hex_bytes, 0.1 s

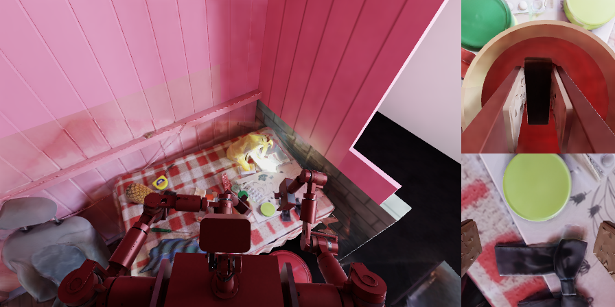R 263 1123 561, -24 97 2, 7 -1 100, 74. L 65 1105 534, 30 91 30, 69 1 -73, 15. Camera 1224, 0 78 63, 100 0 0

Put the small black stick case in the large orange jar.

7FB8008198008008000017E57EA846800800800FF6
